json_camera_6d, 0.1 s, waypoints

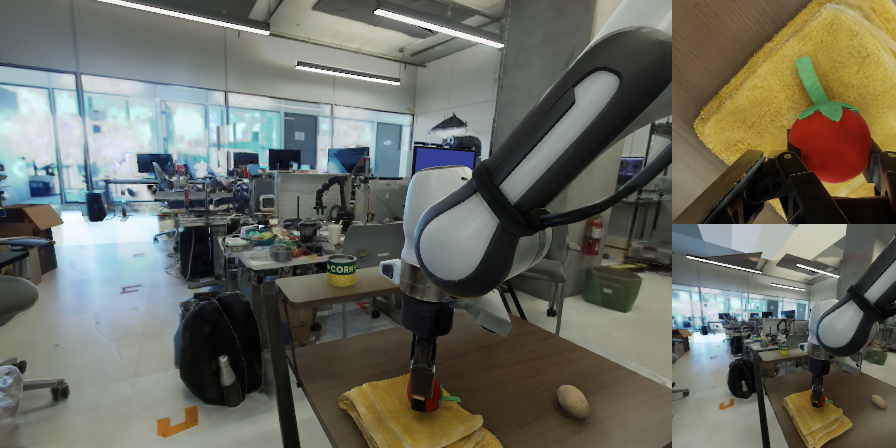R 130 263 509, -3 98 18, -30 17 -94, 43. Camera 395, 3 -98 -18
{"arm": {"position": [0.130, 0.263, 0.509], "rotation": [0.952, 0.087, -0.293, -0.304, 0.166, -0.938], "gripper": 0.043}}

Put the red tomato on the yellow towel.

{"arm": {"position": [0.130, 0.263, 0.509], "rotation": [0.953, 0.087, -0.291, -0.302, 0.166, -0.939], "gripper": 0.072}}
